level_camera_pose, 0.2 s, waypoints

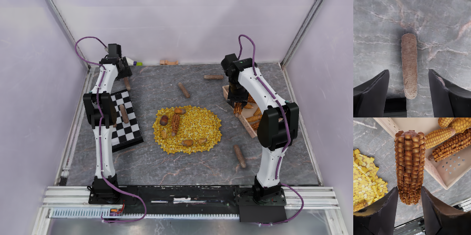R 242 811 516, 29 94 17, 93 -23 -29, 32. L -323 898 772, -13 80 58, 94 -8 33, 51. Camera 959, -3 87 49, 100 4 0
R561703379529594517593477471032 L419725443487580558594492533051

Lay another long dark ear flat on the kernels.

R548702376526594521593481469019 L419725443487580559594491532052
